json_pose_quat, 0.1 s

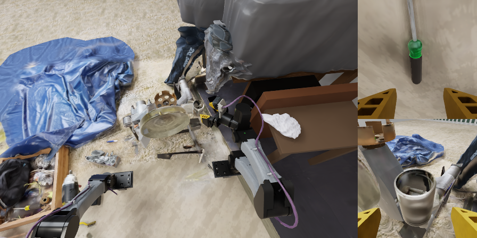R 245 -193 383, 68 70 -24, 72 -70 -1, 73. L -323 312 99, 2 -21 -98, 92 39 -6, 47. Camera -173 -31 1107, 47 -3 -88, -11 -99 -2
{"right": {"position": [0.245, -0.193, 0.383], "rotation": [0.243, -0.726, -0.303, -0.567], "gripper": 0.073}, "left": {"position": [-0.323, 0.312, 0.099], "rotation": [0.068, 0.547, 0.830, -0.084], "gripper": 0.047}}

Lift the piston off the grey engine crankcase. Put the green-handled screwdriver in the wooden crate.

{"right": {"position": [0.256, -0.184, 0.374], "rotation": [0.248, -0.721, -0.307, -0.569], "gripper": 0.072}, "left": {"position": [-0.323, 0.311, 0.096], "rotation": [0.067, 0.546, 0.830, -0.088]}}
